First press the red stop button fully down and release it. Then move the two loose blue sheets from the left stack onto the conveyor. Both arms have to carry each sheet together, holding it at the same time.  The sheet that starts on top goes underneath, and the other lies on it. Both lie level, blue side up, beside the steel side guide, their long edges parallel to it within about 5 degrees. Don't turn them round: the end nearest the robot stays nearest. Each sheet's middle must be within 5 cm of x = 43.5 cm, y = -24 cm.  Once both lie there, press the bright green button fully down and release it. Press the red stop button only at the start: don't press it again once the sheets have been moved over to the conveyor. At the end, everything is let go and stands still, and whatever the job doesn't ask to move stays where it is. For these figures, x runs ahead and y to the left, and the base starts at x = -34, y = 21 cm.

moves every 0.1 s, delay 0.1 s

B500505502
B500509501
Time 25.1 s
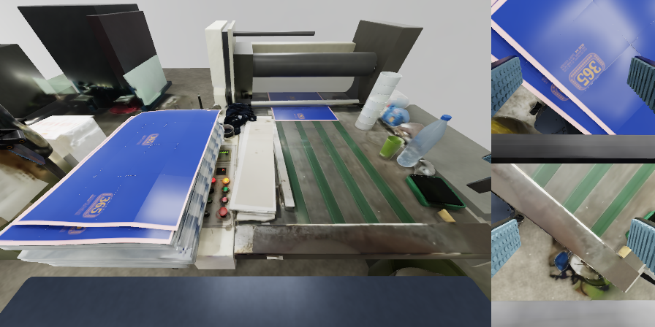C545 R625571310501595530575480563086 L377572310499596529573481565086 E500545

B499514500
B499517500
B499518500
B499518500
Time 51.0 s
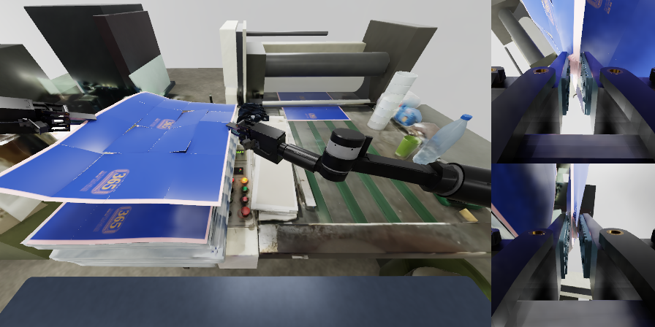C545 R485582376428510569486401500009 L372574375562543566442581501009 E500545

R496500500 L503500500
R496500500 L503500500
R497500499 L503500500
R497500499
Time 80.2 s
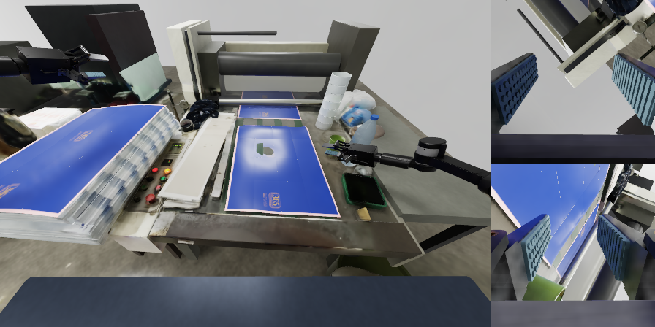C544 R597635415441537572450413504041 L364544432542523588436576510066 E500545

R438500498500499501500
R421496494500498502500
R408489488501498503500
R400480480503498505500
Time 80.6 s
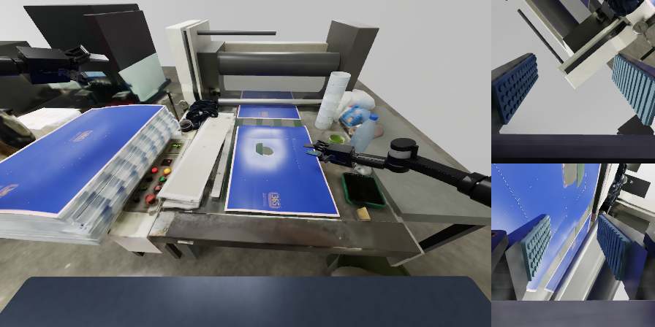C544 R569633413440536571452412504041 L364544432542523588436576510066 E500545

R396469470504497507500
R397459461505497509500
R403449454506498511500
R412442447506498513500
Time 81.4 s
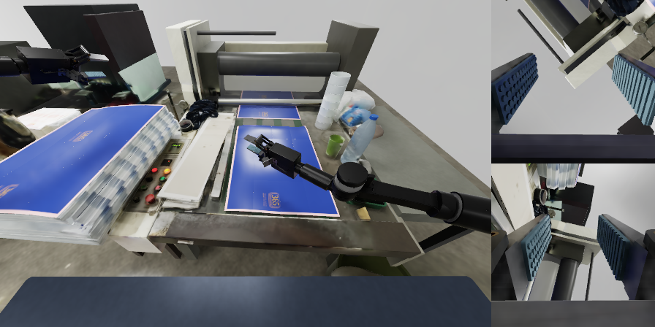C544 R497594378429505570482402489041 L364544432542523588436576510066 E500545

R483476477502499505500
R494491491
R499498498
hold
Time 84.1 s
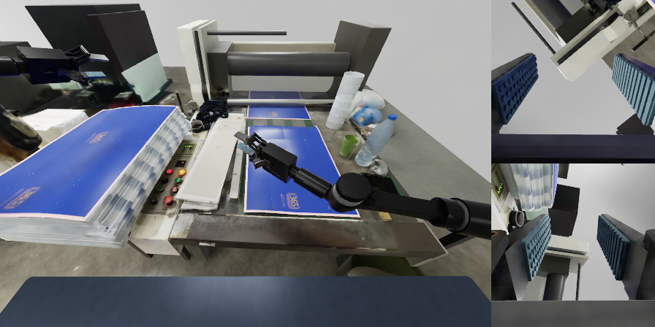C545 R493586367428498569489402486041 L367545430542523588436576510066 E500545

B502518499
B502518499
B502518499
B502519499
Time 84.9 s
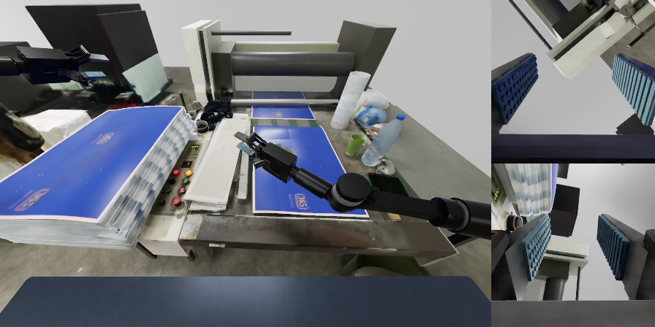C544 R492585369428498569489402486041 L366544432543523587436576511066 E500545

B502519499
B502519499
B502519498
B502519498
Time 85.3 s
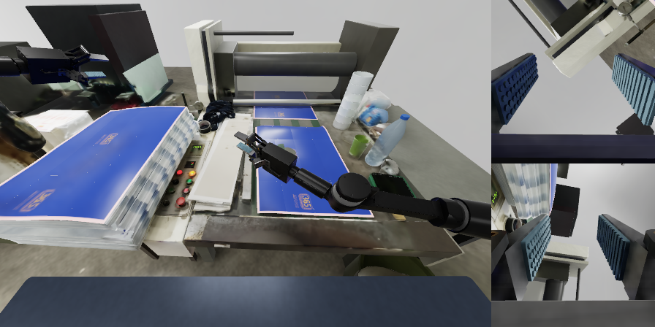C544 R489586369427498569489402486041 L362545432542523588436576510066 E500545

B502519498
B502519499
B502519499
B502519499
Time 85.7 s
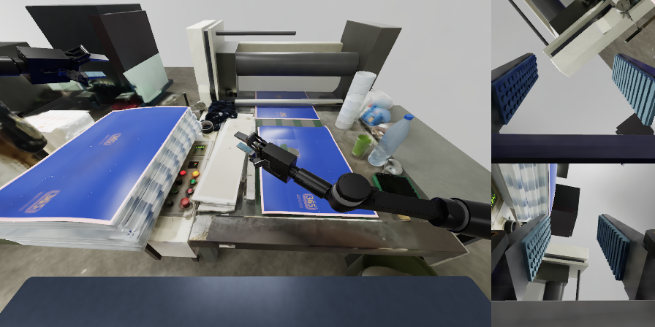C545 R491587369427498568489402486041 L364546431542523588436576510066 E500545

B502519499
B502519498
B502519498
B502519498
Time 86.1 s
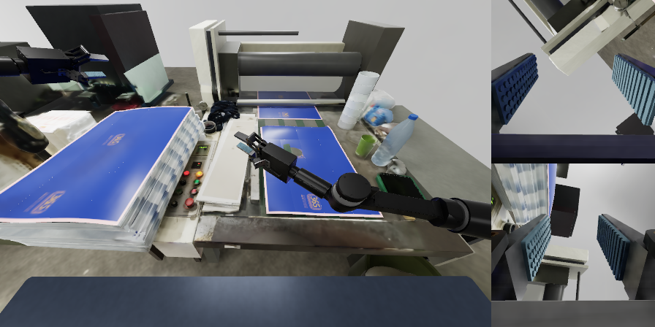C545 R493587369427498568489402486041 L366545431542523588436576510066 E500545

B502519498
B502519499
B502519499
B502518499
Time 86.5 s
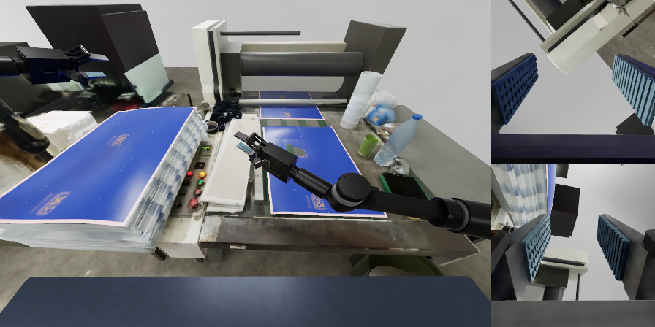C545 R492586367427498568489402486041 L366545429542523588436576510066 E500545

B502518499
B502518498
B502519498
B502519498
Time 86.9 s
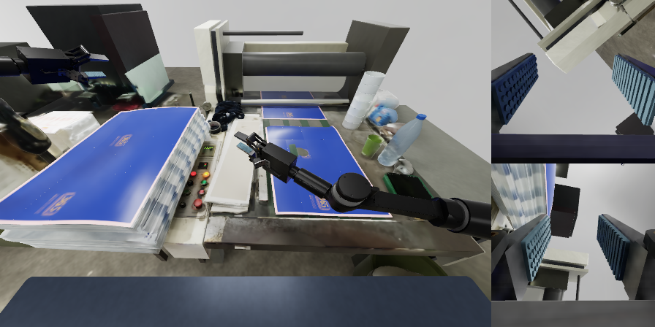C545 R494586363427498568489402486041 L367545425541523588436576510066 E500545

B502519499
B502519499
B502519499
B502519498
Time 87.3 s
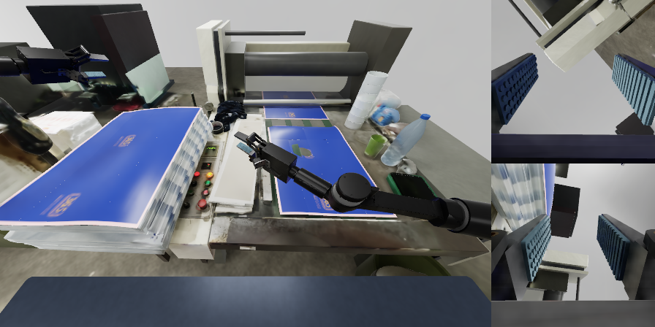C545 R497588369427498568489402486041 L370547431541523588436576510066 E500545

B502519498
B502519498
B502519498
B502519499
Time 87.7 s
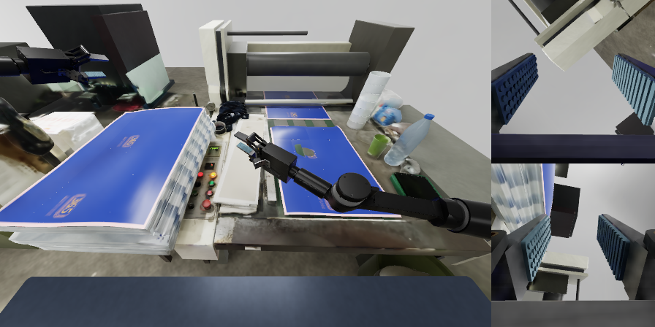C545 R490589367427498568489402486041 L363548429542523588436576510066 E500545

B502519499
B502519499
B502519499
B502519498
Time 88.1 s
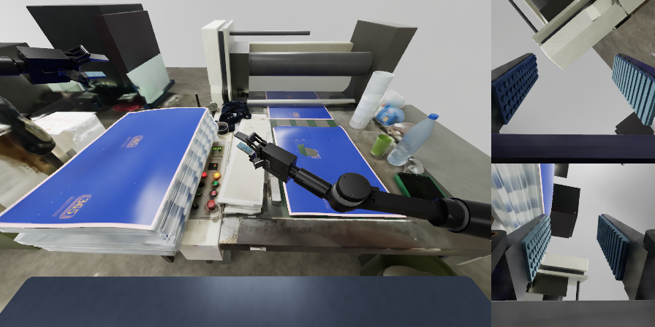C544 R491587371426498568490402486041 L363546432541523588436576509066 E500545

B502519498
B502519498
B502519498
B502519499
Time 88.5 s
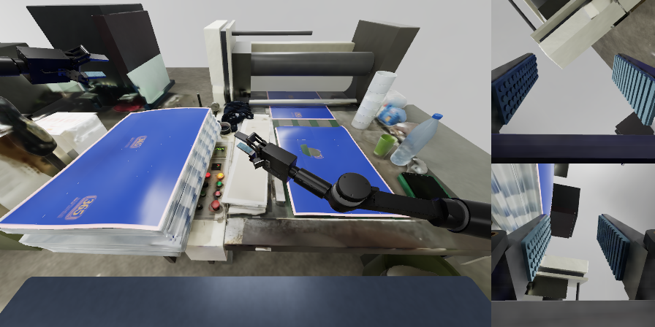C544 R492586369427498568489402486041 L365544431542523588436576510066 E500545

B502519499
B502519499
B502519499
B502519498
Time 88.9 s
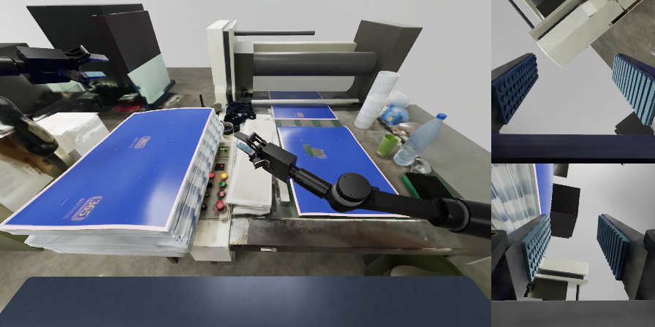C544 R496585367426498567490402486041 L368544427540523589436576509066 E500545

B502518498
B502518498
B502518498
B502519499
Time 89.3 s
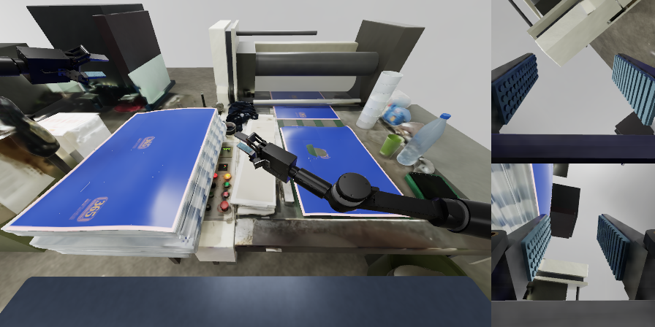C544 R495585373427498568489402486041 L368544435542523588436576510066 E500545

B502519499
B502519499
B502519499
B502519498
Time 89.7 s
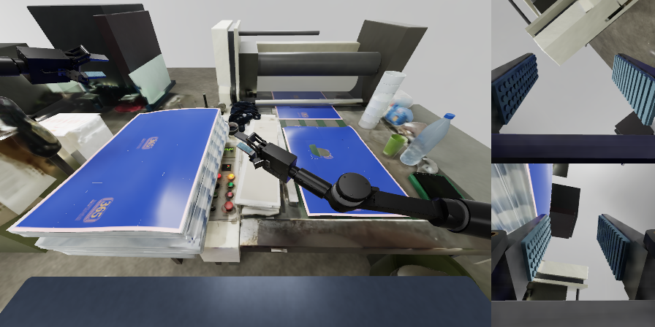C545 R490590367427498568489402486041 L363549429541523588436576510066 E500545

B502519498
B502519498
B502519499
B502519499
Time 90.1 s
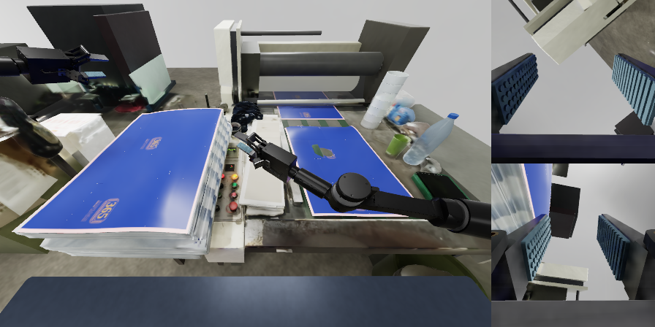C545 R489588368427498568489402486041 L362547431542523588436576510066 E500545

B502519499
B502519498
B502519498
B502519498
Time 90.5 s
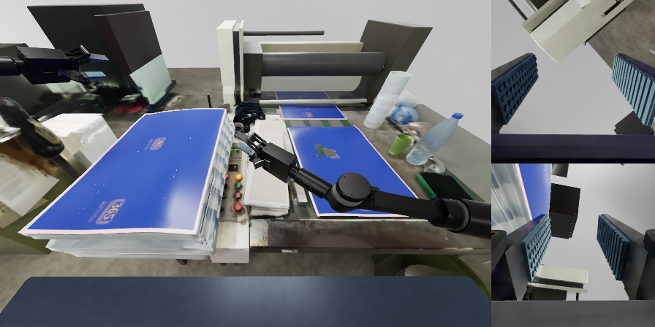C545 R492586372427498568489402486041 L365545434542523588436576510066 E500545

B502519499
B502519499
B502519498
B502519498
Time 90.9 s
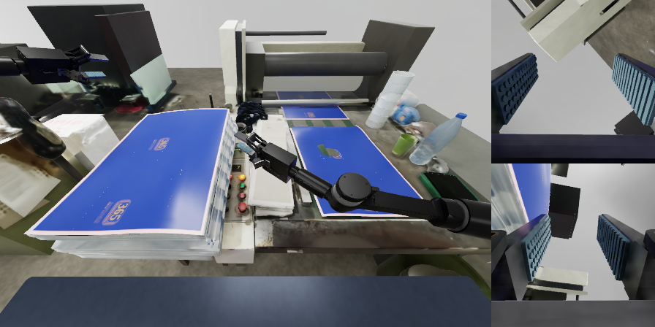C544 R490586370427498568489402486041 L363545431541523588436576510066 E500545

B502519499
B502519499
B502519499
B503519498
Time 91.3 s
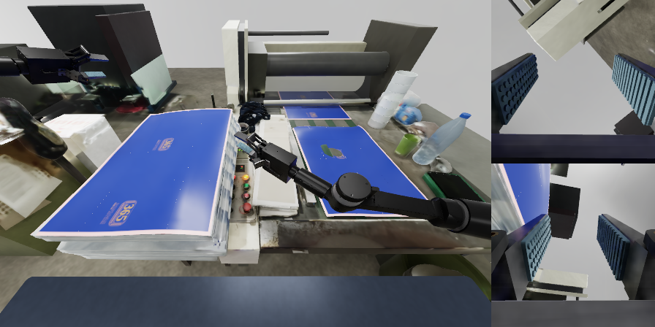C545 R491589368427498569489402486041 L364547430542523588436576510066 E500545

B503519498
B502514499
B501509499
hold
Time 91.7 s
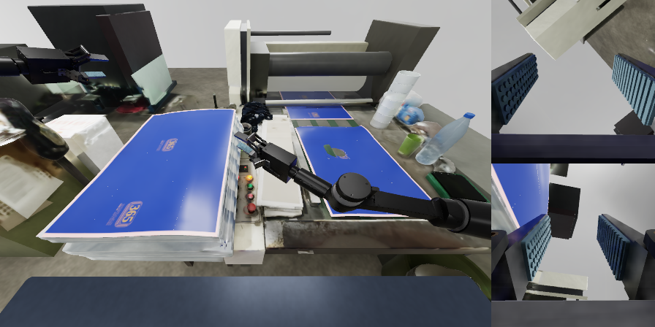C545 R493590370427498569489402486041 L366549433542523588436576510066 E500545

hold
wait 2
L499513495498501500500
L495547480494504498500
L489586458489508495500
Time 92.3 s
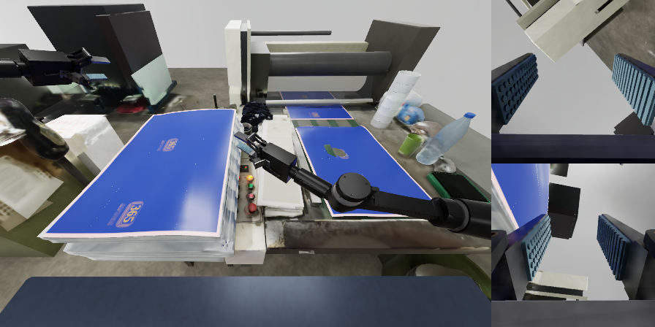C545 R494590370427498569489402486041 L368554431544525586437577510066 E500545

L484609435485510491500
L483608415485511489500
L482591403488510489500
L483568401491508489500
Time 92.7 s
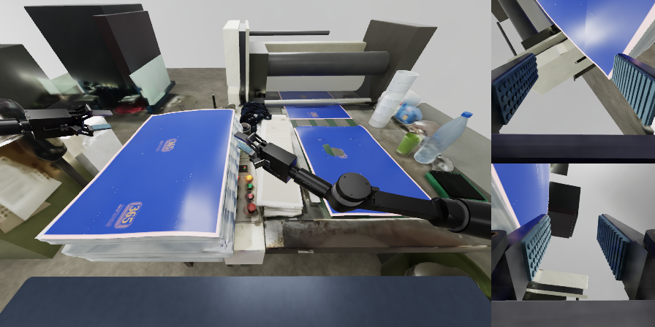C545 R494590370427498569489402486041 L362595402560534572447585504066 E500545

L484544410494505490500
L486524430497503492500
L490511458499501495500
L496504484
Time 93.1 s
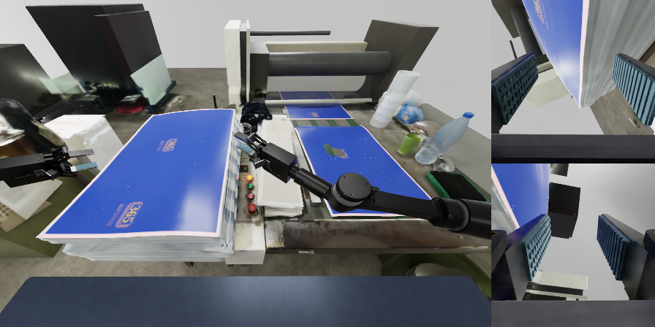C545 R493590370427498568489402486041 L356612369569530565459591502066 E500545

L499501497
hold
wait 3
L504503503500500502500
L508506506500500504500
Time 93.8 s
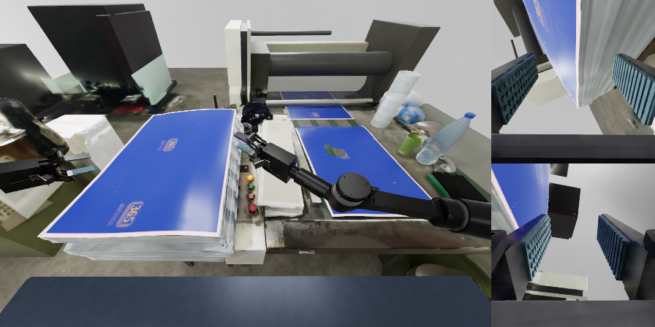C545 R494590370427498569489402486041 L356613367570530565459591501066 E500545

L509507507500501504500
L509507507500501504500
L509508508500500505500
L509508507500500505500
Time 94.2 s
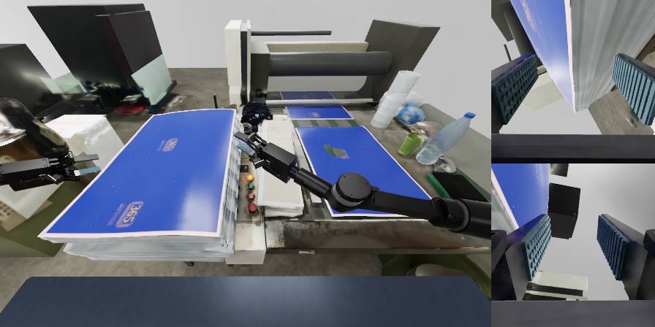C545 R494590370427498569489402486041 L360616370568535565454589501066 E500545

L509508507500500504500
L509507507500500504500
L510507507500500504500
L509508508500501505500
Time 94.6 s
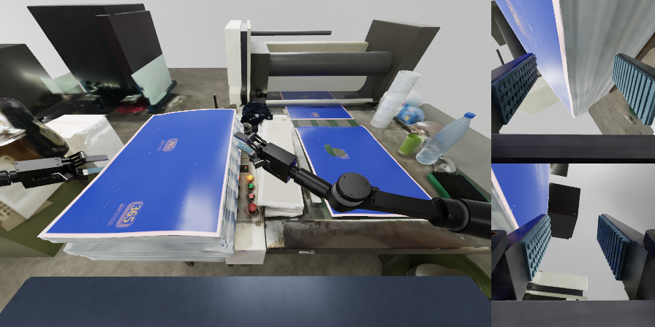C545 R494590370427498569489402486041 L364619373566539565448585501066 E500545

L507508506500501504500
L506507505
L505507503500500502500
L504508502
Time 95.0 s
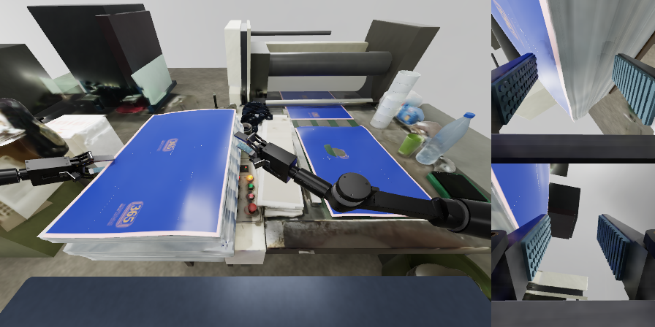C545 R494590370427498569489402486041 L366622375564542564444583502066 E500545

L502509501
L501510501
L501506500
L500503500
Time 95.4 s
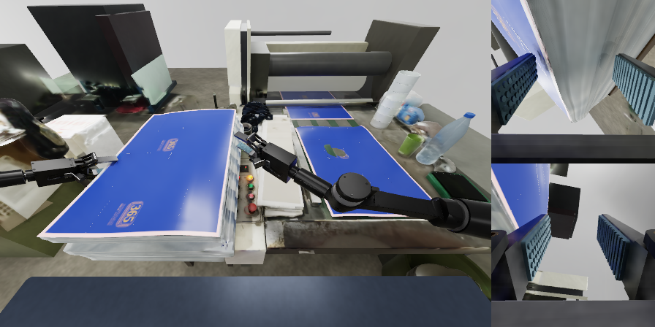C545 R493590370427498569489402486041 L367624376564541565444583502067 E500545

L494502500
L488502500
L485502500
L485502500
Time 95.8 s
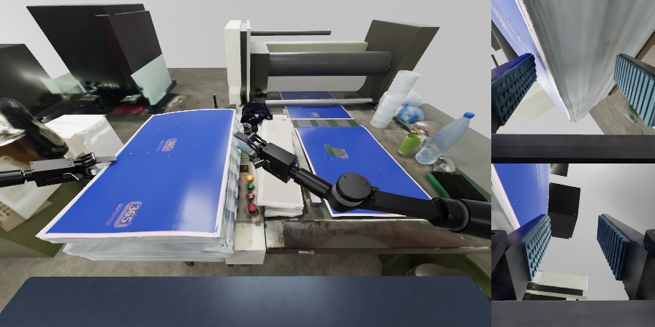C545 R494590370427498569489402486041 L366624376565541564445583503068 E500545

L485502501
L485501501
L494497498500500493483
L503492496500500484483
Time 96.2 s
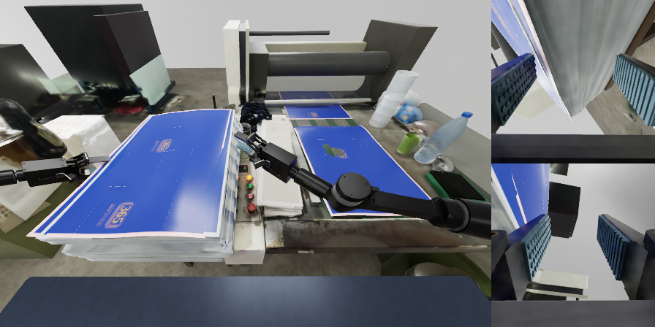C545 R494590370427498569489402486041 L359624376565540565446584503065 E500545

L505491496499500480471
L505492497499500481487
L506492498499500481470
L505494498499500480482
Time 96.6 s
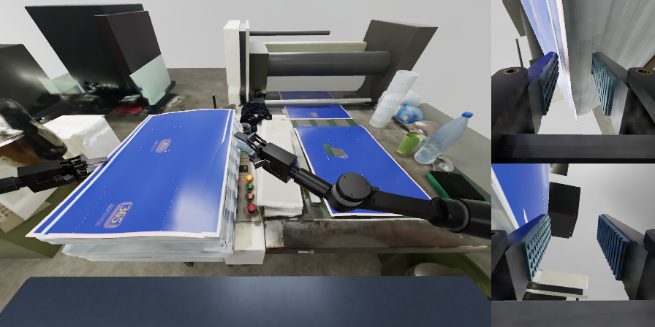C545 R494590370427498569489402486041 L360620375573522564470595502027 E500545

L504495499499500484477
L503498500500500490491
L502499500501500496492
L501501499500500499492
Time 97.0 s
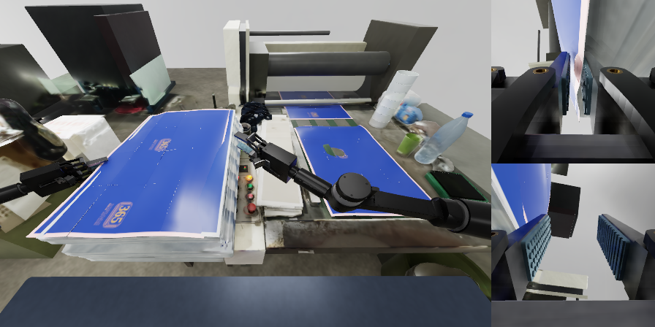C545 R494590370427498569489402486041 L361618375576507565490599501009 E500545

L500494500503500500492
L501488500506501500492
L501486500507501499492
L500486500506500498492
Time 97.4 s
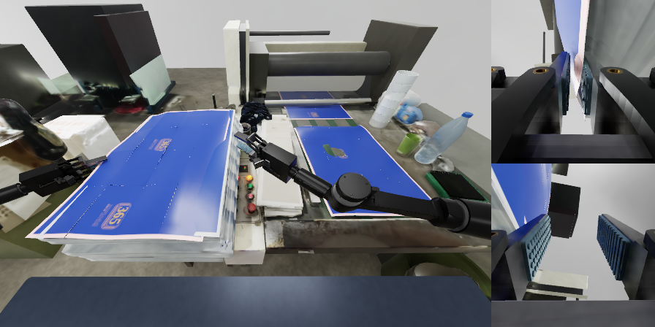C545 R494590370427498569489402486041 L362615374577503564490599506009 E500545

L500486500506500499492
L500486500506500499492
L500486500506500499492
L500485500507500499492
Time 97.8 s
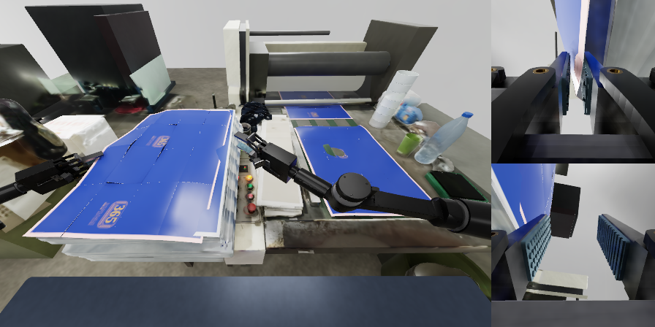C545 R494590370427498569489402486041 L362609374577496564492598515009 E500545

L500485500507500498492
L500486500506501498492
L500486501506501499492
L501486501507500499492
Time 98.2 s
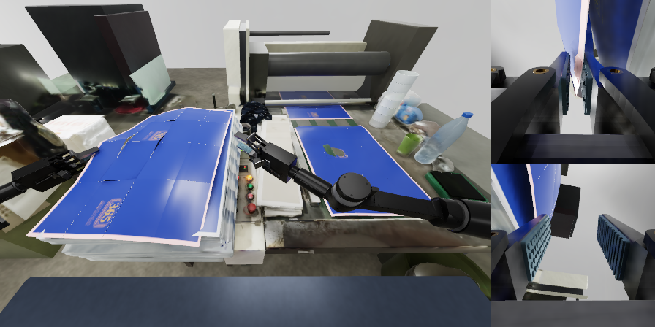C545 R494590370427498569489402486041 L362604374577489563494597525009 E500545

L501485500507500499492
L500485500506500499492
L500486500506500499492
L500486500506500498492
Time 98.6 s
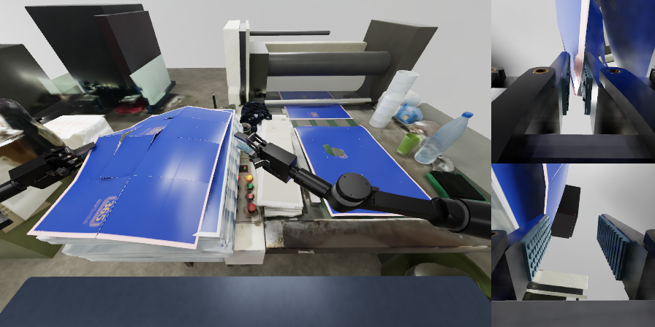C545 R494590370427498569489402486041 L362598374577482562495594534009 E500545

L500488500505500498492
L500491500504501499492
L500489500
L501487500
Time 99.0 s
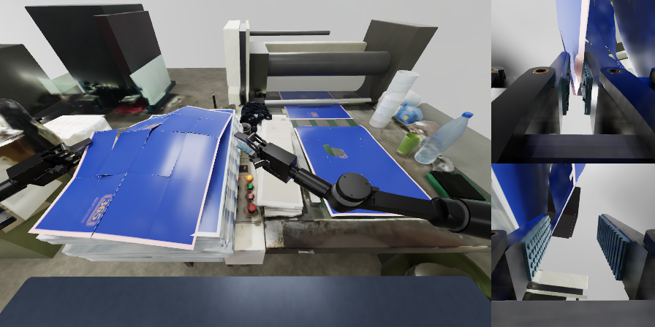C545 R494590370427498569489402486041 L362593374577476560497591540009 E500545

L500486500
L499486500
L500491500
L500497500
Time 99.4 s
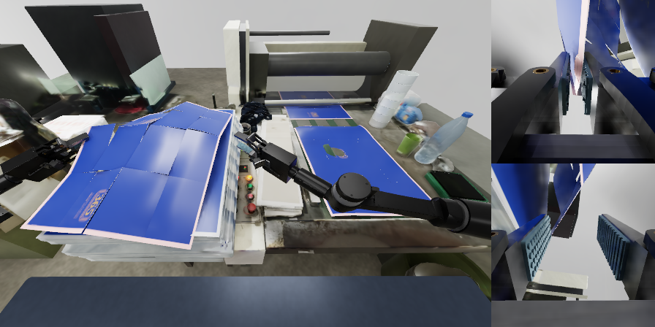C545 R494590370427498569489402486041 L362588374577476559497591541009 E500545

hold
hold
hold
R494501500500502500500
R489502499500503500500
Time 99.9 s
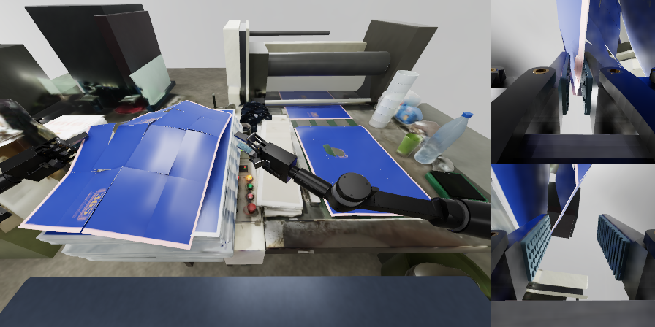C545 R493590371428498569489402486041 L362588374577476559497591541009 E500545

R485502498499503501500
R486502499500504501500
R485502498500504500500
R485503497500504500500
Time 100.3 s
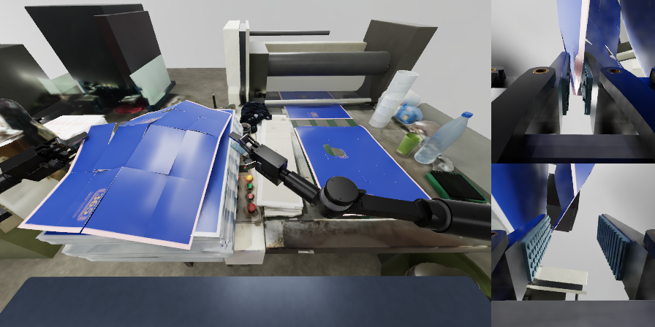C545 R488590370432498573489402486041 L362587374577476559497591541009 E500545

R485502498499503501500
R485502498499503500500
R485502498
R485502498500502501500
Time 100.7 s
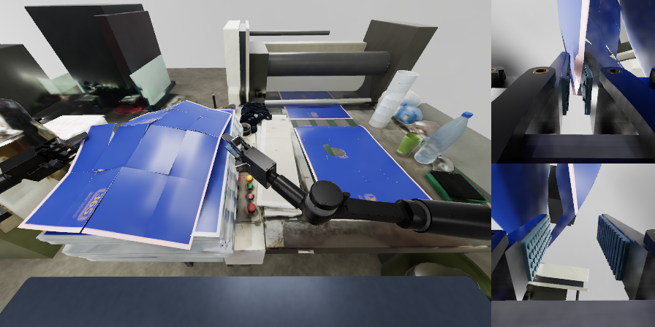C545 R482591370435498576488402487041 L362587374577476559497591541009 E500545

R486502499
R485502498
R486502498500499500460
R487502498500499500460
